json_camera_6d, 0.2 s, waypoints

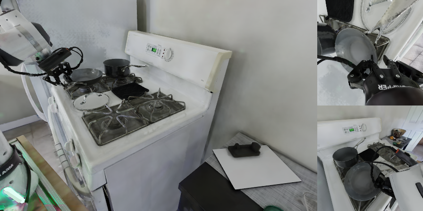R -480 -117 814, 19 61 77, -53 72 -45, 42. Camera 445, 4 -85 -53
{"arm": {"position": [-0.480, -0.117, 0.814], "rotation": [0.830, 0.320, -0.457, -0.526, 0.724, -0.447], "gripper": 0.042}}

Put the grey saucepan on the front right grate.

{"arm": {"position": [-0.478, -0.125, 0.814], "rotation": [0.830, 0.320, -0.456, -0.523, 0.731, -0.438], "gripper": 0.042}}
